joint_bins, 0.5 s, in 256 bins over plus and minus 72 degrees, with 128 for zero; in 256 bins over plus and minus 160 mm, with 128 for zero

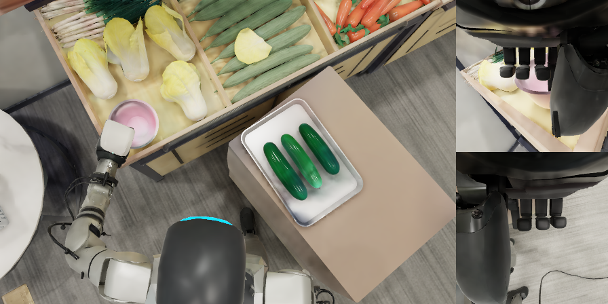R joints 4 -17 19 73 3 -5 -1, -48 -190 128, 25 70 -67, 18 -72 -67, 104, tips -60 46 186, -63 166 190, -53 90 120, -71 98 115, -89 105 108. L joints -18 48 -34 39 58 2 30, 320 308 288, 33 4 -94, -90 31 -30, 13, tips -26 -85 181, -27 -117 186, -30 -90 129, -51 -94 125, -70 -100 123. Camera 105 -25 1346, 20 2 -98, 9 -100 0

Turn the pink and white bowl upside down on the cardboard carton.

128 128 128 128 128 128 128 255 128 128 128 128 128 128 128 128 128 128 128 128 128 128 128 127 126 127 131 129 128 129 0 129 125 126 129 132 125 128 128 128 128 128 128 128 128 128
